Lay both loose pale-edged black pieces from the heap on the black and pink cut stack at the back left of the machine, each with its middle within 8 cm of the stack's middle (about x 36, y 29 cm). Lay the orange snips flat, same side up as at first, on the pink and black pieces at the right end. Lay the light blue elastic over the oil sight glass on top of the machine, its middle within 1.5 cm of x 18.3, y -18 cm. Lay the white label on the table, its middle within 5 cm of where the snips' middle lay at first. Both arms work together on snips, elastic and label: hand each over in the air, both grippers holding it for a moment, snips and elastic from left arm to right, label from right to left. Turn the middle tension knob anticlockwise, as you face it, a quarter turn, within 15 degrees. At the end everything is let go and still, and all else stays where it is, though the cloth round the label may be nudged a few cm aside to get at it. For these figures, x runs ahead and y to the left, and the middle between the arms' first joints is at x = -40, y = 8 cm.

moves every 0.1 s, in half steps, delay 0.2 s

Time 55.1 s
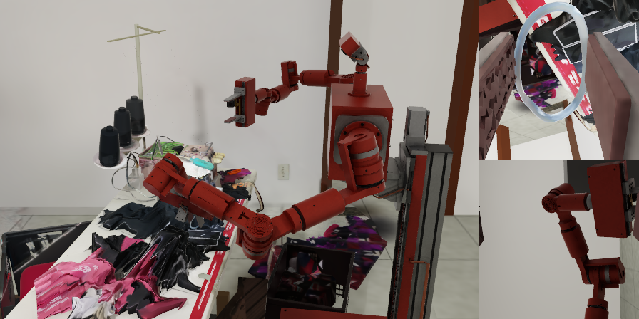C520 R490622693456500410500600500065e554627823 L471679615512577563410482539028e512651536

L518434581529490491500
L518434581529488491500
L518434581528488489500
L518436578528490489500
L516436580528488489500
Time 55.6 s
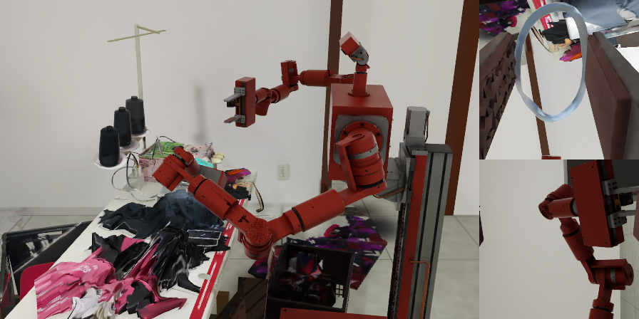C520 R490622693456500410500600500065e554627823 L476661637510556582404483524028e512656541

L516434580528488489500
L516434580529488491500
L518436581529488491500
L518434581528488489500
L516434580528488489500
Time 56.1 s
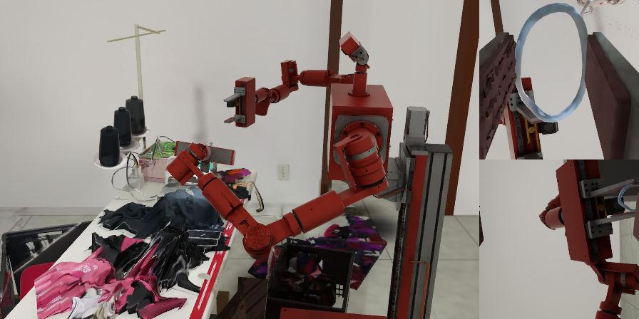C520 R490622693456500410500600500065e554627823 L480643659504531595401488508028e512662549

L518434578528488492500
L517438575526490491500
L516442571525490492500
L512456554518492494500
L509468539514494496500
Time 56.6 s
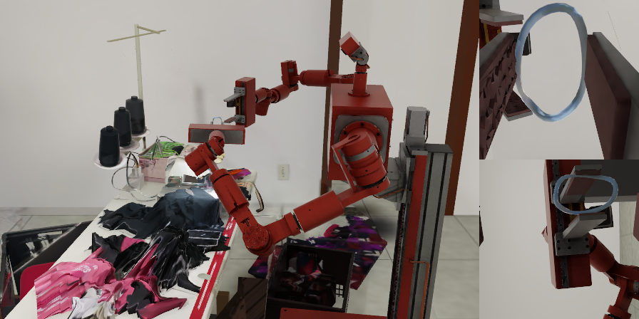C520 R490622693456500410500600500065e554627823 L484626680495506600400497495028e512667559

L504482520507496498500
L502496504
hold
hold
hold
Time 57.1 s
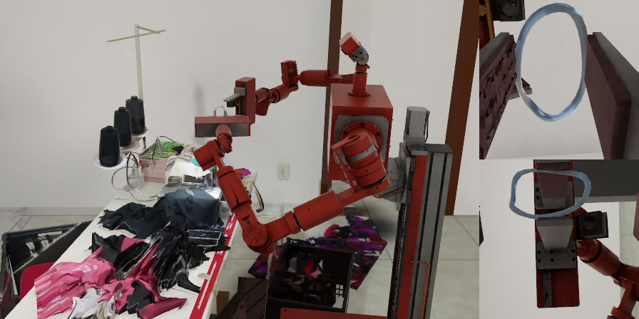C520 R490622693456500410500600500065e552627821 L485622685492500600400500492028e512669564

R488496480e480494483
R467490437e445486448
R464490428e440484438
R487494460e470494467
R501498490
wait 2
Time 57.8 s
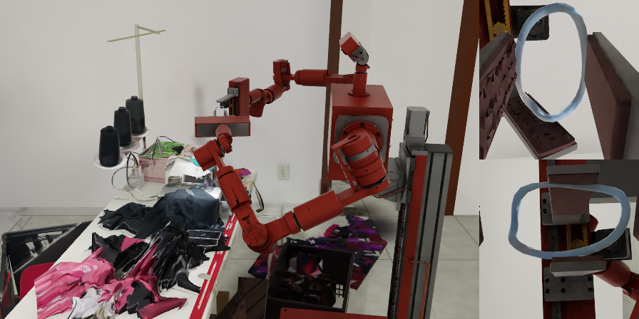C520 R485620682456500410500600499065e544625814 L485622685492500600400500492028e512669564

hold
R500500500500500500495
R500500500500500500495
R500500500500500500490
R500500500500500500490
R500500500500500500490
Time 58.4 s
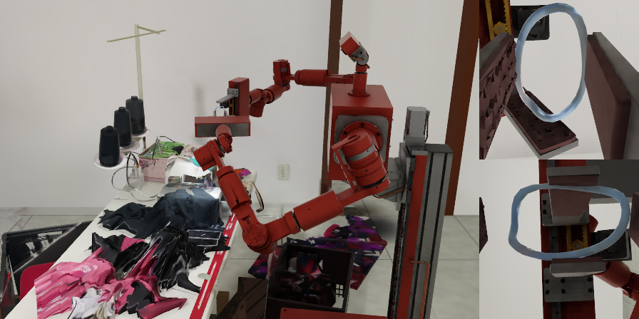C520 R485620682456500410500600500056e544625814 L485622685492500600400500492028e512669564

R500500500500500500490
R500500500500500500490
R500500500500500500490
R500500500500500500495
R500500500500500500495
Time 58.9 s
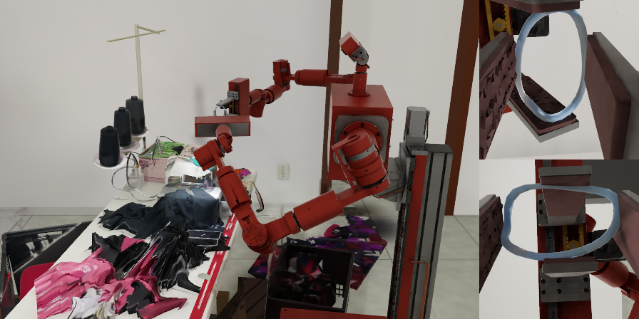C520 R485621682456500410500600500046e544625814 L485622685492500600400500492028e512669564

R500500500500500500495
R500500500500500500505
hold
hold
L500500500500500500515
L500500500500500500515
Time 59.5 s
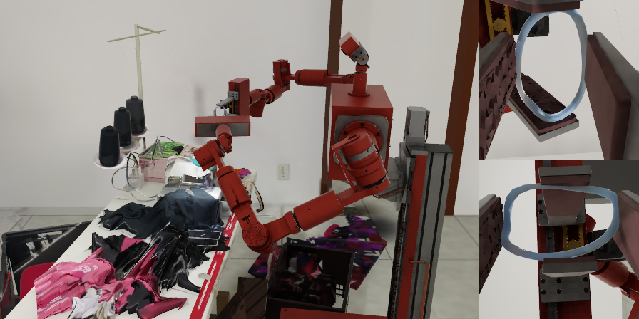C520 R485621682456500410500600500046e544625814 L485622685492500600400500492028e512669564

L500500500500500500505
hold
hold
hold
L502482476500500500508
L503464450500500500508
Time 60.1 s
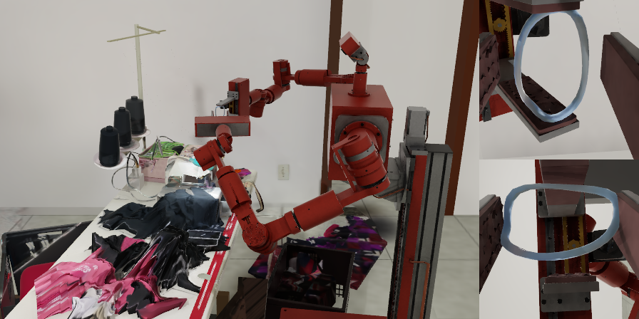C520 R485621682456500410500600500046e544625814 L485622685492500600400500492043e512668563

L502458442502500501511
L504458443500500500508
L502476467
L499494492
hold
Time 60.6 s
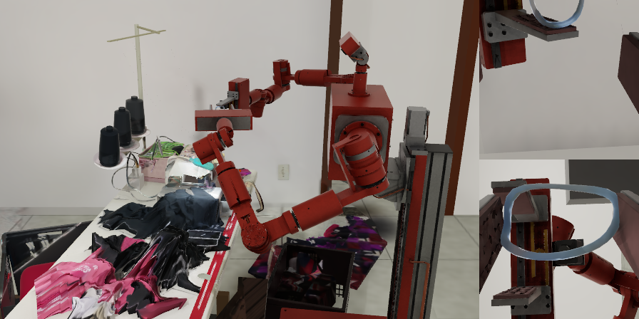C520 R485621682456500410500600500046e544625814 L486612672492499600400500492058e511665557

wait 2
R501498498500498503500e500502500
R504496495504496508500e498498499
R509492492508492515500e498492499
R513494490515488523500e497490497
R516500490519484530500e495490496
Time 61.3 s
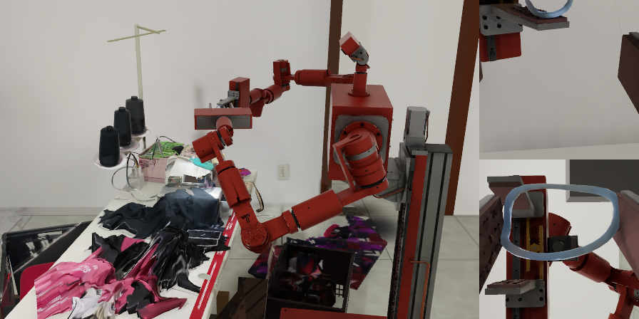C520 R486620682459500409495600503046e544624813 L486612672492500600400500492058e511664556

R515512492527482533500e497490495
R508526496532484533500e495486493
R500542506540484536500e495484493
R489558519544486535500e495482493
R473572535551490533500e495482493
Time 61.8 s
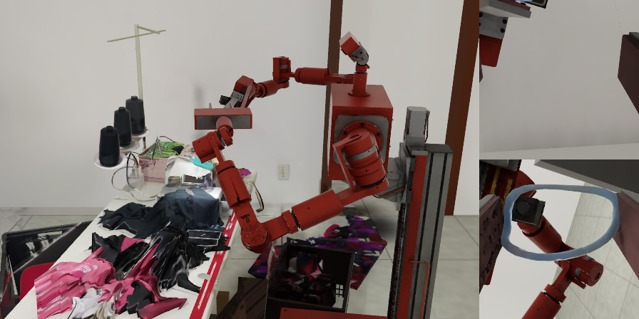C520 R488625681471516405463589526046e543621812 L486612672492500600400500492058e511664556

R456580555555494528500e495482490
R441584579559500524500e496480492
R431582599561504521500e496480492
R426574615561508515500e495482490
R427564629558514510500e496482492
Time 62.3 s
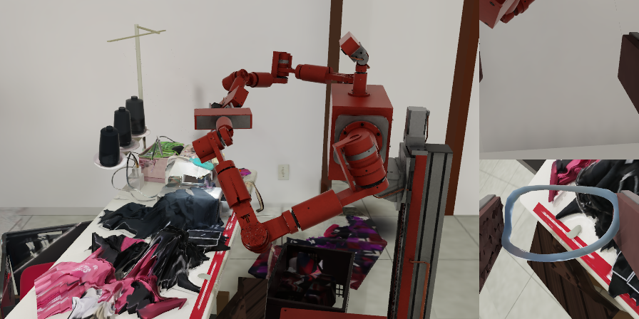C520 R476646698467555423443553563046e542616810 L486612672492500600400500492058e511664556

R432550639553518506500e498482493
R442536640548520502500e498484493
R455524633543520499500e498486493
R467514619535520499500e500488494
R475508600528518498500e498490496
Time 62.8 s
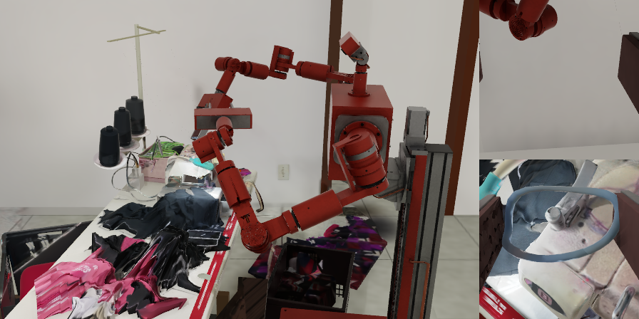C520 R460659734455581463454514587046e541611808 L486612672492500600400500492058e511664556

R486504572521514497500e498492496
R493502542513508498500e498496496
R497500516e500500500
R499500504
hold
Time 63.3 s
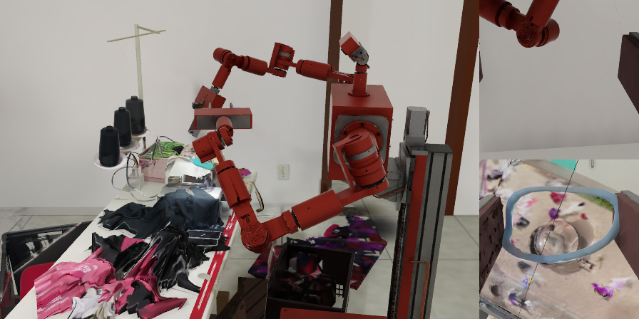C520 R456660750454587481463500593046e541610807 L486612672492500600400500492058e511664556

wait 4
R499532502e500518506
R499590502e501546514
R503600500e503550515
R504552501e502526507
R500510500
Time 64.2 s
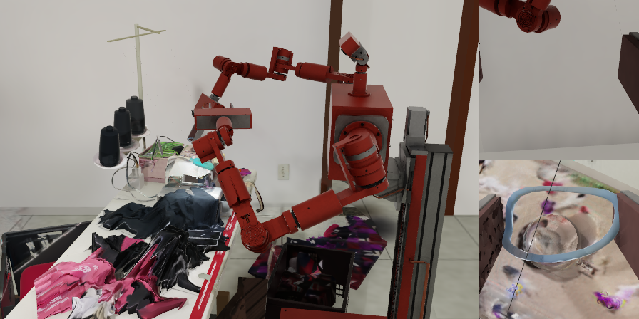C520 R456674751454587482463500593046e541614808 L486612672492500600400500492058e511664556

hold
hold
hold
R500500500500500500515
R500500500500500500515
R500500500500500500505
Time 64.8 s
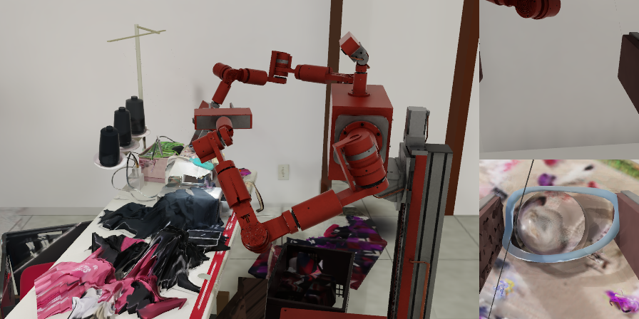C520 R456675751454587482463500593054e541617809 L486612672492500600400500492058e511664556

hold
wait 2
R503484500
R506466500
R525452498504500508495
R547446498508500512495
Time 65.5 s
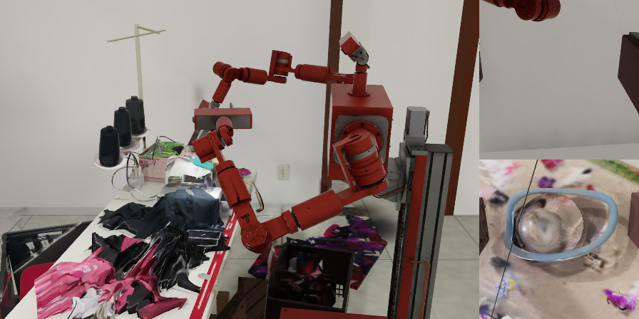C520 R456671751454587482463500593060e542614810 L486612672492500600400500492058e511664556

R564446496511500515490
R572448498513500519492
R578448498514498520490
R577448499514500520491
R569452499513500519490
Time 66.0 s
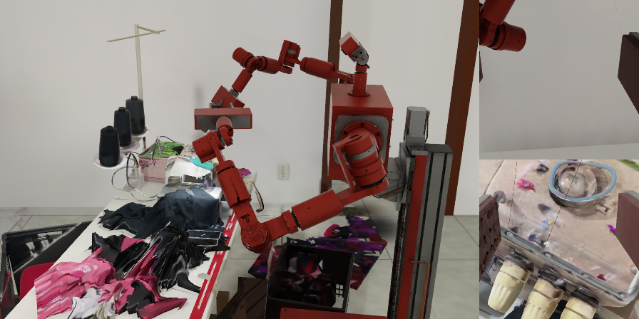C520 R474656749441580490464485592044e549605815 L486612672492500600400500492058e511664556

R565456498511498518493
R551464499510498513494
R537474500507500511500
R518488500e514472496
R503496500e510480498
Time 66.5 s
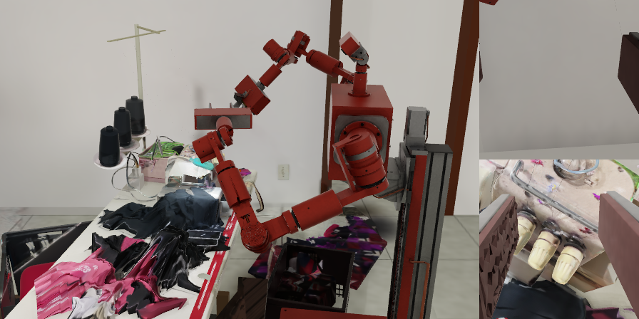C520 R489646749430572497467472590033e554595817 L486612672492500600400500492058e511664556

hold
hold
hold
R502512504503502497500e495502496
R501542517509506492500e482506487
R503578534519512490500e467514474
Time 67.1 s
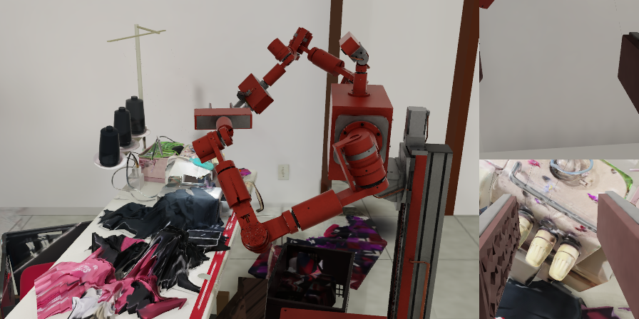C520 R490646749430571498468471590032e554593815 L486612672492500600400500492058e511664556

R508606549528518489500e450522460
R516620561535520490500e439532445
R521618568542520494500e432540435
R523606569547516503500e430550422
R519586561548508512500e433560412
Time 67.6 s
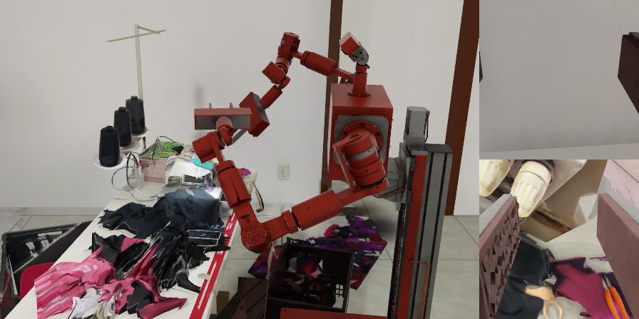C520 R493674763439573530480449584032e542600804 L486612672492500600400500492058e511664556

R512562544546500520500e441566408
R504534517539488531500e448570401
R499514486529478537500e461572398
R494500458518472541500e472570397
R496492436509466542500e482566401
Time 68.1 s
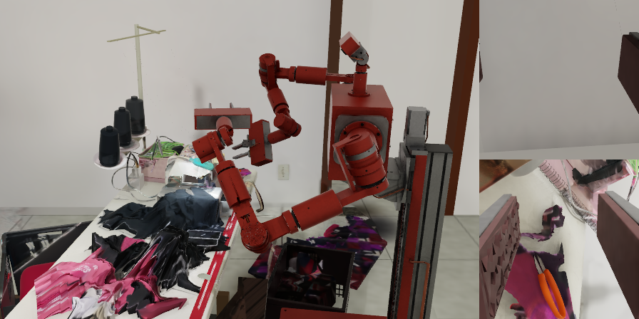C520 R495687773423539551497419558032e528616780 L486612672492500600400500492058e511664556

R501486422500462537500e491560408
R503482416491462532500e499546421
R507482427488468527500e503538434
R510488442490476518500e505528451
R506492465494486510500e505518473
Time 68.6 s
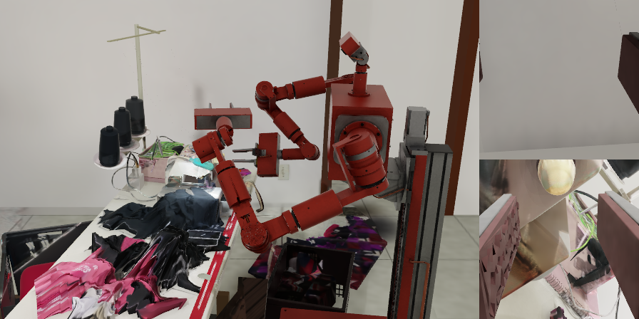C520 R495683754403510523506421561032e525630759 L486612672492500600400500492058e511664556

R503496487497496503500e501506490
hold
hold
hold
hold
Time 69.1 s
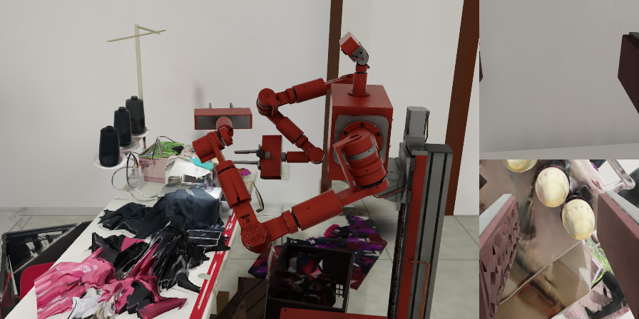C520 R496682750402506517506423563032e525632754 L486612672492500600400500492058e511664556

R479506503496500502500e498490509
R440510506490500502500e495468527
R431506507490500502500e496460533
R465500504e499480517
R493500502
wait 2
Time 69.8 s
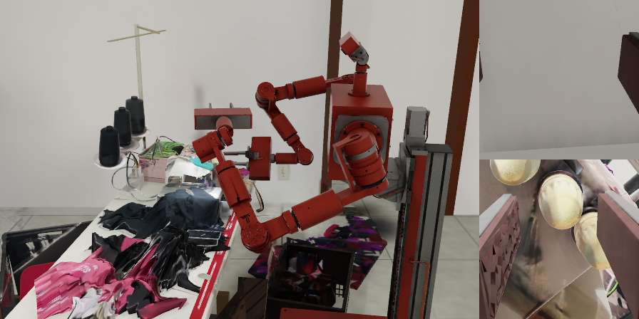C520 R485684751402506516507426567032e524628759 L486612672492500600400500492058e511664556

hold
R497498500
R494498500
R494498500
R494496500e499502526
R496498502e501506530
R496500505498502499494
R496500502498502499494
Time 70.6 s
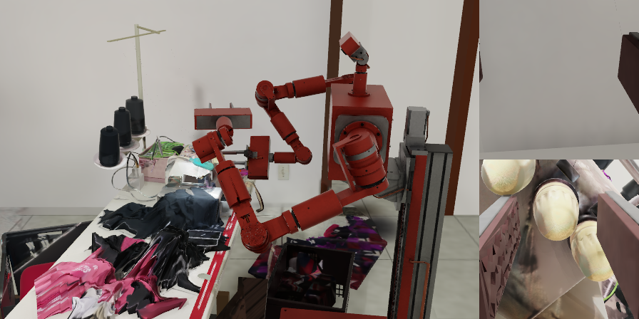C520 R484682751402505517507426567032e524627761 L486612672492500600400500492058e511664556

R494500500
R494502500e500506518
R494500500e500508521
R497500503500500500493
R500500500500500500493
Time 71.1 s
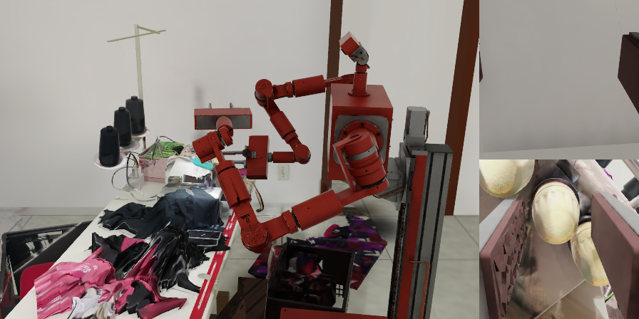C520 R483683751402506517507427568027e524627764 L486612672492500600400500492058e511664556

R500500500500500500487
R500500500500500500487
R500500500500500500489
R500500500500500500493
R500500500500500500493
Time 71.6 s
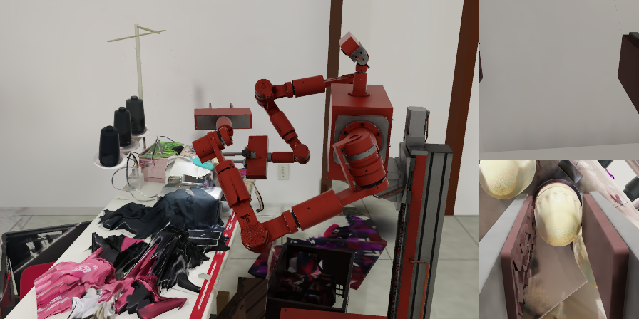C520 R482683751402507517507427568019e524627764 L486612672492500600400500492058e511664556

R500500500542496494493
R500500500584494488490
R500500497594494485490
R500500497594494485490e501486464
R500500497592494484490e502490473
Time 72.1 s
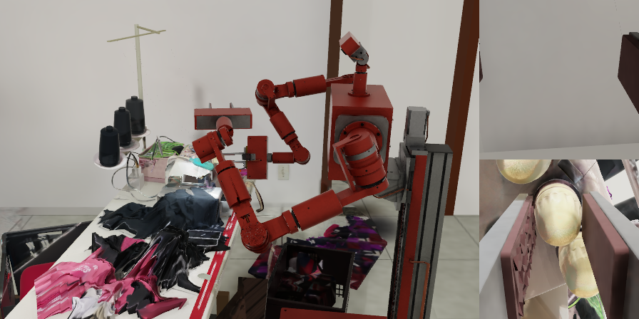C520 R482683751402506517498403525019e524625757 L486612672492500600400500492058e511664556

R500500500591494486490
R501500498592494484490
R501500498592494484490e504490467
R500498500552496492490e501500496
R500500500508500499490
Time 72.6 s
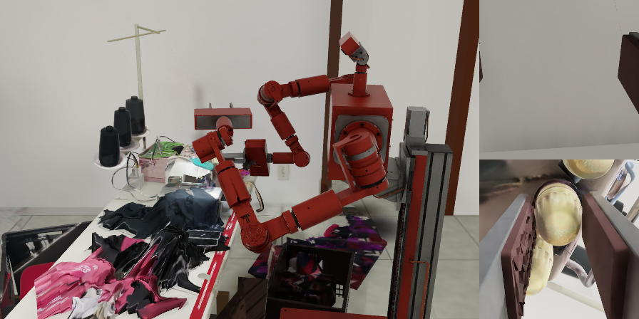C520 R483684751402507517484423438019e525622747 L486612672492500600400500492058e511664556

hold
hold
R500498500500500500514
R500498500500500500509
hold
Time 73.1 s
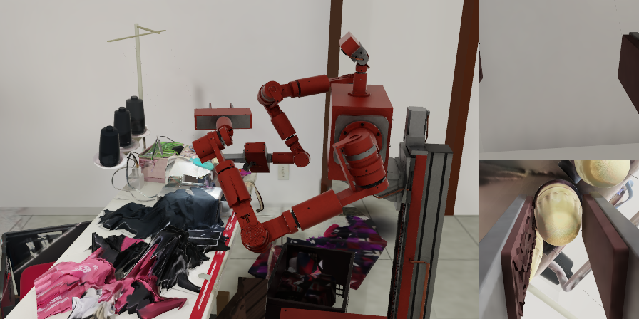C520 R483683751402506517484426435026e525621746 L486612672492500600400500492058e511664556

hold
hold
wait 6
R514500496e500510497
R546500492e501530493
R564498489e502546491
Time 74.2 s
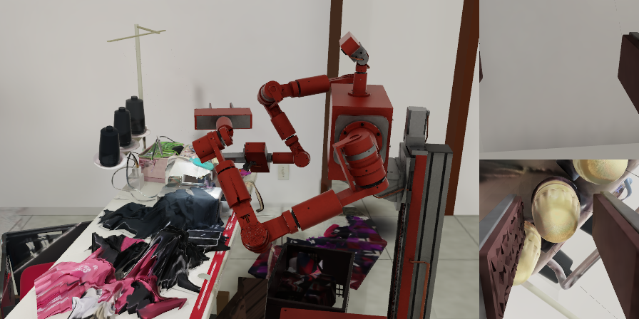C520 R483682751402505517485426435028e526623746 L486612672492500600400500492058e511664556

R552498492e504538493
R524500497e501518496
R504502498
hold
hold
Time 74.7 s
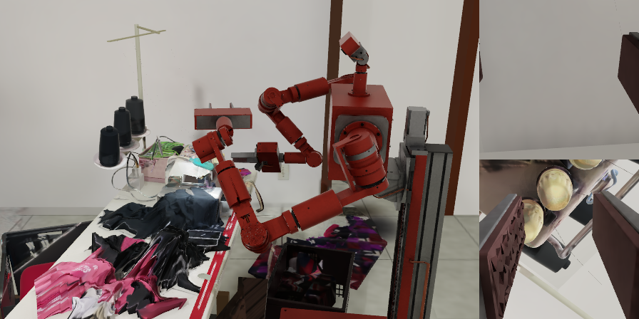C520 R494683749402506517484426435028e526629745 L486612672492500600400500492058e511664556

hold
L502508507497502503500e499500504
L511534525488504514500e495494509
L521570544475506526500e489484517
L529602556462510539500e482476524
L530630560453516549500e478468532
L528658553445520558500e477462536
